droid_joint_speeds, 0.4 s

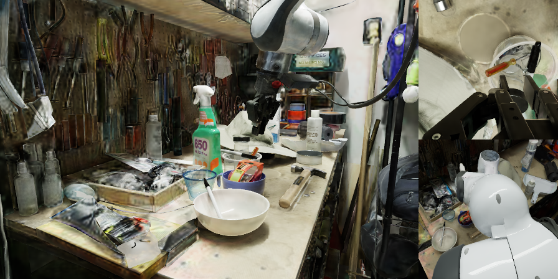R joints -2 12 -28 -119 14 143 -23, 560 -298 137, 22 -5 -97, 29 96 1, 25. Camera 306 488 266, 46 -87 -19, -89 -46 -2

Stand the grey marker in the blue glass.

[0.06, -0.02, 0.02, -0.06, -0.05, 0.09, 0.15, 0.72]
